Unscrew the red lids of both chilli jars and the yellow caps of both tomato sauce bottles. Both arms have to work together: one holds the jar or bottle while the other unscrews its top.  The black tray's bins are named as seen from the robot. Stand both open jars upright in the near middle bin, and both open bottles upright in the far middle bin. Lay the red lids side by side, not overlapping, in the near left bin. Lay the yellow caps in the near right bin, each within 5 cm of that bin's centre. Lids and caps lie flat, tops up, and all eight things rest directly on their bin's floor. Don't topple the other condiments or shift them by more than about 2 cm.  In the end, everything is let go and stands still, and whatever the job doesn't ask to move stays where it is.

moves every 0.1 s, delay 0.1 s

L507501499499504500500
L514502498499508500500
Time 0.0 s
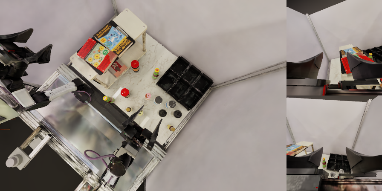C583 R506615248549460578582491443086 L388614329569461562572527437086

L533506491497519500500
L551509485495529500500
L566511472494537499500
L573511458493542499500
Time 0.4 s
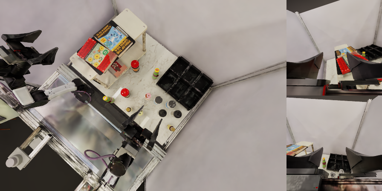C583 R506615248549460578582491443086 L399617326581466547556526421086

R496505501498498500483 L569511442493542498500
R491509503496497500483 L553508449493528498500
R483519505492493501488 L540508452493520497500
R476527506488491501500 L534507444493521497500
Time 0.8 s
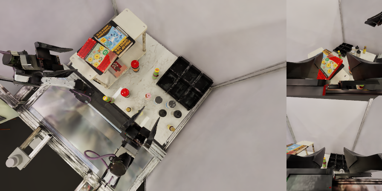C583 R502616250544463582585490449070 L422625304596474504510521403086

R478533502486494500500 L526510434493523497500
R480535501485496500500 L521510431492522498500
R483540501483498499500 L513513430491520499500
R487542500481500499500 L507514429491519500500
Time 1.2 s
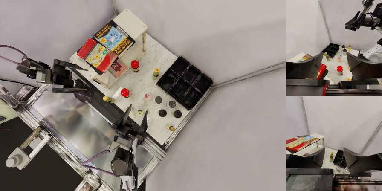C583 R489625254526474593594484470070 L431633279595478476480518404086

R480552503477497499500 L499517430491517500500
R474559505474494499500 L494518432491516501500
R464569510470490498500 L487520435491514501500
R456576515467487498500 L484523436491513502500
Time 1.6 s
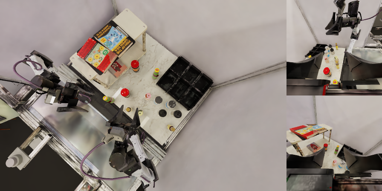C583 R477639255511494599597479488070 L430645253588485455457515411086

R449580518466484499500 L479526440491511503500
R444580516466480500500 L477528444490509503500
R439578513467476503500 L476535449491506504500
R436576511467474504500 L476541454491504505500
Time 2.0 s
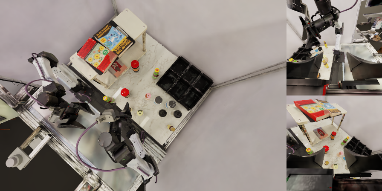C583 R461662262494528596596475513070 L422660231581490442443512419086

R435573510467474505500 L479549464491499506500
R433570510468474506500 L483553472491495506500
R435567510470475507500 L494556489491489506500
R439564509473477507500 L504556502491484505500
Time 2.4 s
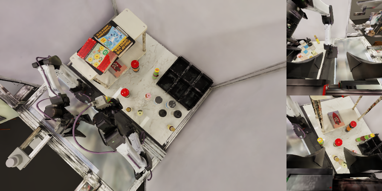C583 R443686267473559576589485543070 L414683218580499440440511421086

R452553511481483507500 L513543516490481504500
R462540513490488508500 L516531522489481502500
R475524513498493508500 L515513521488484501500
R483513513502497507500 L512503518488488500500
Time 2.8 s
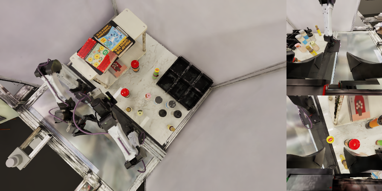C583 R431705270463573558583497556070 L417700221588502452453510413086

R489500511504499506500 L509495513490491499500
R493494509504500505500 L507493510492494499500
R495494507504500504500 L505494508494495499500
R497495505503500503500 L504495507495497500500
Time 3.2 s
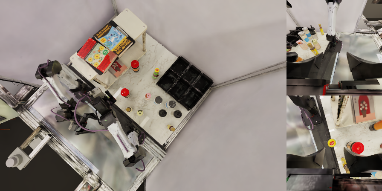C583 R429706271460571558582499557070 L418700223590499457457505410086

R498496504502500503500 L504496506496497500500
R499496504 L504497506496497500500
R499497503 L503497505497498500500
R500498502 L502497504497499500500
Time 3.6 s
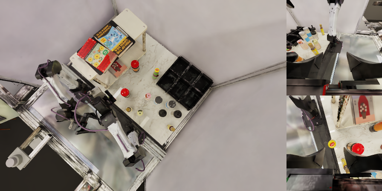C583 R429705272459569559582500557070 L419700224591499459459504409086

L501497502
L500497501
R501498500 L499496501
R501498500 L499497501
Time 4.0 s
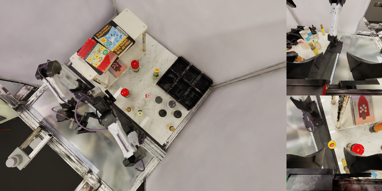C583 R428706273458569559582500557070 L420700224591498459459502409086

L499497500
hold
hold
hold
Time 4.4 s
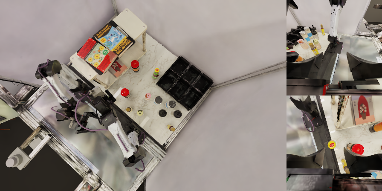C583 R429705273458569560582500557070 L420699224591498459459502409086

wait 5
R499495496500499499500
R498490491500498499500
R494497494
R490504498501497500500
R485520506
R482535514
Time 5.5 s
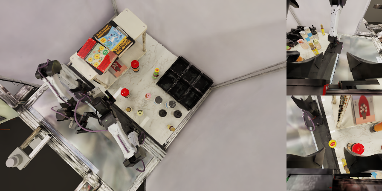C583 R428705272457568559581500558070 L420699224591498459459502409086

R484538515
R484532514
R487515510
R489505507503499502500
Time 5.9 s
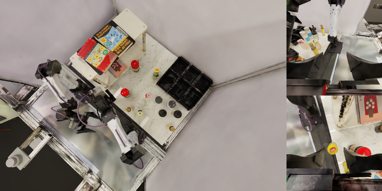C583 R426716275458570558581500558070 L420699224591498459459502409086

R492503504502499501460
R493505501500499500460
R494507500500499499460
R495507499499499499484
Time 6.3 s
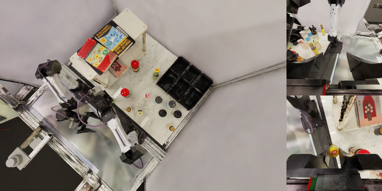C583 R424714276457568559581501559032 L420699224591498459459502409086

R496507500499499499485
R498507500499500499485
R499507500499500499485
R499498500500500500490
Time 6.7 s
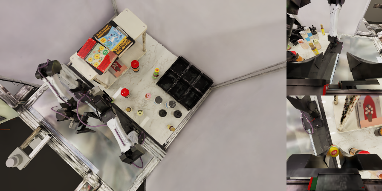C583 R423714277456567560581500559031 L420699224591498459459502409086

R498488502501500500490
R499463502502500501490
R498438502
R499411501503500502490
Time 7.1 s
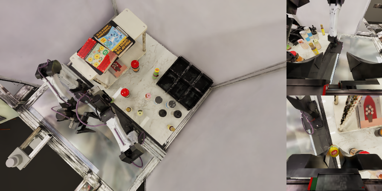C583 R423714276458571557581500559031 L420699224591498459459502409086

R499386502507500505490
R501383502509501507490
R504394498508501506490
R519420488504504503490
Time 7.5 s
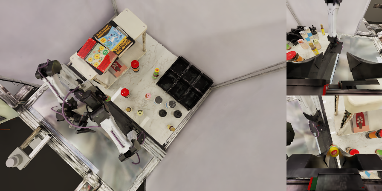C583 R421684279456567560580500560031 L420699224591498459459502409086

R533439481502507502490
R552456472501512501490 L506499506500497500500
R566462468503516502490 L511499512500495500500
R576462466506520504490 L526497528500489500500
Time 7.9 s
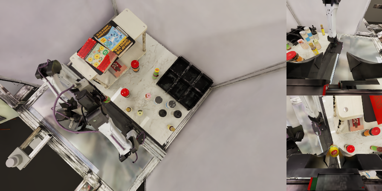C583 R429677274462573557583501555031 L420699225592498460460502408086

R579458464510521505490 L540495542500483500500
R571462465510519505490 L551492555500479500500
R561469469509517503490 L554490560499477499500
R544477479507512502490 L554489557499479499500
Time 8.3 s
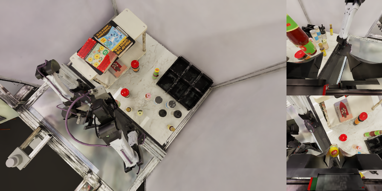C583 R451670264473570566593500538031 L435698239598499481481502402086

R530481486506508502490 L553489552499481499500
R517482491507504502490 L553493536500487500500
R509480494508501503490 L554498521501492501500
R504478494508500503490 L550503507
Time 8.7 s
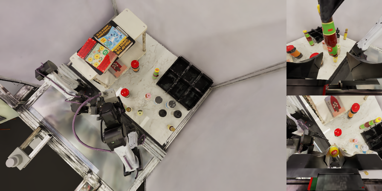C583 R458671261480572566595499530031 L453694255600497502502501400086

R503477494507500503490 L545504500
R504477493507500502490 L533502497500504500500
R504476494507500502490 L523500496500504500500
R503475496508500503490 L512500496499504499500
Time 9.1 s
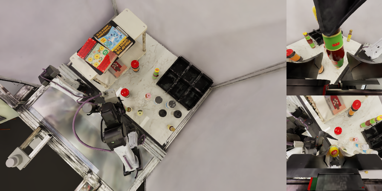C583 R458671260480575563595500531031 L465696255600499503503503400086

R502475497509500503490 L506498496499503499500
R502475498510500503490 L503500498
R502475498510500504490 L503499500
R502475498510500504490 L503499501
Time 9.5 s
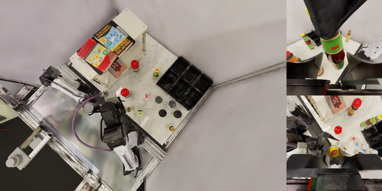C583 R458671260480575563595500531031 L466695254600499501501503400086

R502477498510500503490 L503500501
R502484498508500502490 L503500501
R501490499505500502490 L502499500
R500494502503500501490 L501498500
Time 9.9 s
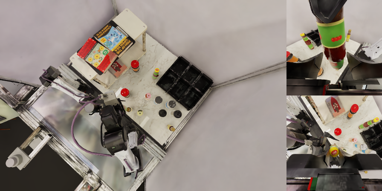C583 R459666258478570568595500531031 L466696254600499500500503400086

R499497504 L500497500
R498499505 L500497500
R498500505 L500497500
R498500505
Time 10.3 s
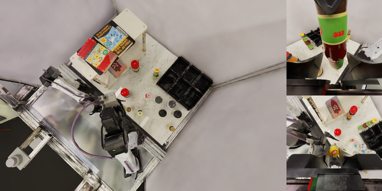C583 R459665258478569569595500531031 L466695254600498500500502400086

R499500504
R499500502
hold
hold
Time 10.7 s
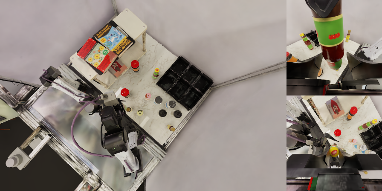C583 R459665260478569569595500531031 L466695254600498500500502400086

hold
hold
L500500505500499500460
L500500509500499500460
L500500508500499500460
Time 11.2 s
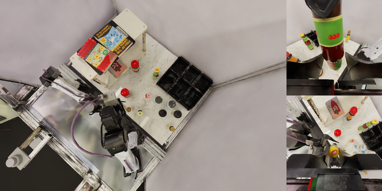C583 R459665260478569569595500531031 L467695255600498501501501400050

L498500505500500500483
L497501503501501500485
R499501498 L497501502502501500485
R499501499 L497501502502501500486
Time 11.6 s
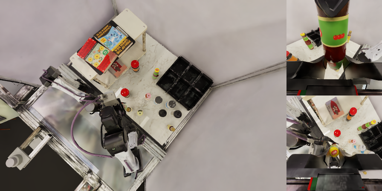C583 R459665260478569569595499531031 L467695256600498502502500400048

R500501499 L497500502
R500501499500501501525 L497501502
R500501499500500501525 L497501502
R500501499499500501522 L497501502
R502506496496500499500 L499488501498500497490
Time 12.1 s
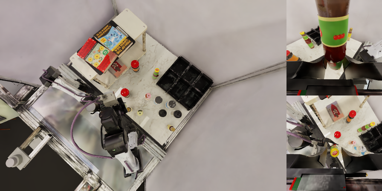C583 R458662260476564573595500531055 L466701256600504500500506400047

R503505496494501497500 L500477504499500495490
R503501497494501497500 L498474509503500496490
R503493497494501497500 L494474522515500500490
R503488495494500497500 L490475533526500505490
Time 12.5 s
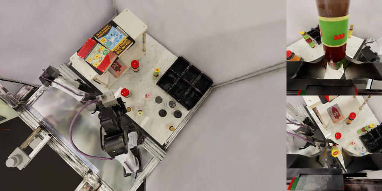C583 R458659261476564573595501531055 L465700259600505499499512401047

R504490492494503501514 L488478540535500508490
R505496490493507504514 L487481542540500511490
R507511485487516513510 L489484536538501510490
R509517485483524521500 L491487529535501510490
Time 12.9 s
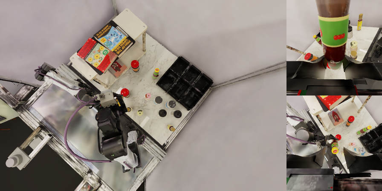C583 R458652261475562575596506527069 L461696272599514503496544411047

R509523485479533530500 L494489520526501507490
R506526483476537536500 L497488514519501505490
R503526482476538538500 L500486508510500501490
R501524483476538539500 L502481504504499498490
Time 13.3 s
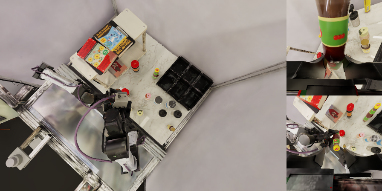C583 R462656258481566573592537490069 L459698277597524504487564424047

R500522485478533535500 L503478502500499495490
R499521487480529532500 L503476501498499494490
R498518489484521524500 L504476500497498494490
R497516490487514517500 L503476501497498494490
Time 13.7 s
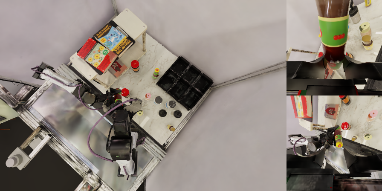C583 R463660256482570569568560458069 L459698277597525503485566426047

R496513492490508510500 L503478501497498494490
R498513494491504506500 L502485502498498495490
R499513495492502503500 L501493502499498497490
R500513496492501501500 L501497502
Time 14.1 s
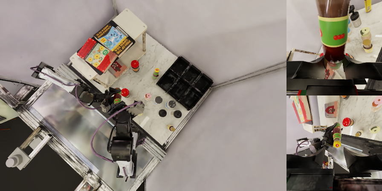C583 R462660255480569569560565452069 L459693277598522504488565425047

R500514496492500500500 L501498501
R501514495493500500500
R501513496493500500500
R501509496495500500500
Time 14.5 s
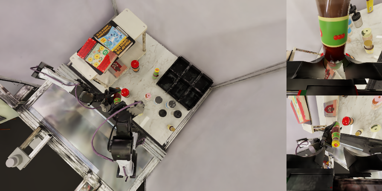C583 R462661254480571567559564450069 L459692278598520505490565425047

R500503497 L501502499
R500501499 L501503499
L500503499
L500503499
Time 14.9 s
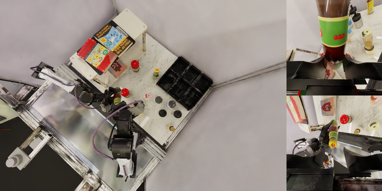C583 R462663253480574564559562448069 L460692278598519505491565424047

L500503499
R498500504499500499500 L500503499
R495501506498501497500 L500503499
R494506510498501497500 L500503499
R495508511499502497500 L500503499
R501506511500504498500 L500503499
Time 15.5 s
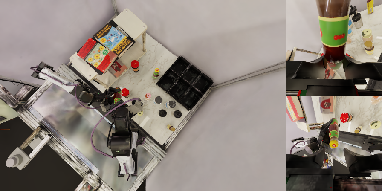C583 R459665255479577560560559446069 L460692278598519505491565424047

R503502508502503498500 L500503499
R503497506504502498500 L500503499
R502496506504502498500 L500503499
R502497505504501498460 L500503499
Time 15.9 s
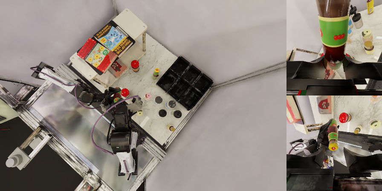C583 R460667256480578560559558444069 L460692278598519505491565424047

R502497504503501498460 L500503499
R501497503503501499460 L500503499
R501498502502501499485 L500503499
R501498502502501499486 L500503499
